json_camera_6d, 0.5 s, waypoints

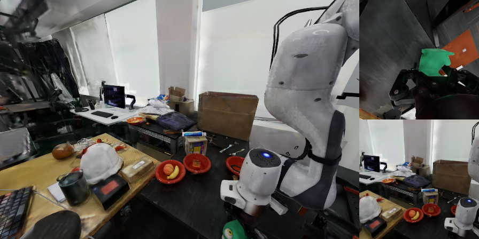R 217 420 418, 0 93 36, 37 33 -87, 83. Camera 565, 1 -93 -36
{"arm": {"position": [0.217, 0.420, 0.418], "rotation": [0.930, -0.127, 0.344, 0.367, 0.333, -0.869], "gripper": 0.083}}

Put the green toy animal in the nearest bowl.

{"arm": {"position": [0.215, 0.423, 0.419], "rotation": [0.936, -0.115, 0.332, 0.351, 0.343, -0.871], "gripper": 0.043}}
